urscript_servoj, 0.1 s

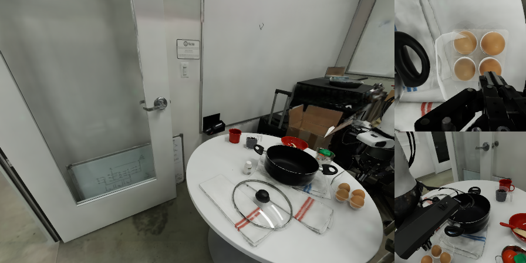R joints -34 34 -1 -149 -43 182 -90, 341 -161 135, 0 1 -100, -99 -14 0, 0. Camera 346 692 602, 71 -52 -47, -58 -81 2
servoj([-0.5850, 0.5862, -0.0238, -2.5937, -0.7542, 3.1838, -1.5685])
rq_move(254)

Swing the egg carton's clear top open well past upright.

servoj([-0.6087, 0.5340, -0.0450, -2.6514, -0.7882, 3.2894, -1.5798])
rq_move(133)
